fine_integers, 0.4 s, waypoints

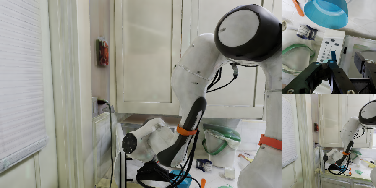R 493 -74 156, 31 -77 -55, 82 51 -25, 37. Camera -64 418 568, 85 -52 -11, -52 -85 1
49315,-7416,15638,9712,20682,-8319,3708

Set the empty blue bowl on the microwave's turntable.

49410,-8411,11438,9879,19304,-8704,3716
